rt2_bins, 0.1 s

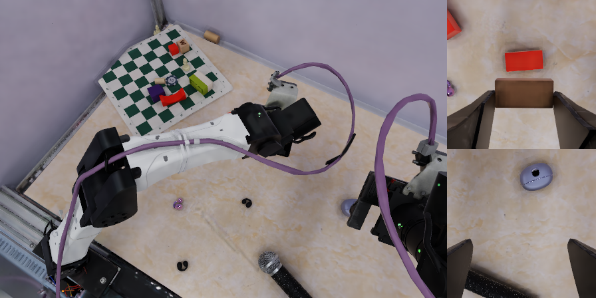R 372 -212 221, 59 11 -80, 17 -99 -1, 87. L 467 44 106, 60 13 -79, 24 -97 2, 52. Camera 142 -5 753, 35 19 -92, 49 -87 1

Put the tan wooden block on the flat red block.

0 128 128 128 128 128 128 0 128 126 125 128 127 128 224
